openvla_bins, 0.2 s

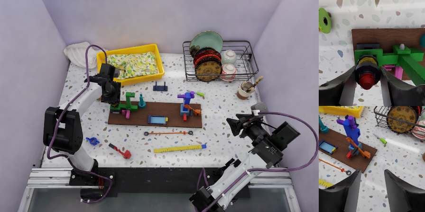R 297 45 799, -43 -67 61, 90 -37 22, 39. L -231 -24 1013, 2 10 99, 100 4 -2, 38. Camera 966, 1 -49 -87

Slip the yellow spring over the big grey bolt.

128 128 128 128 128 128 120 128 128 129 128 128 128 69
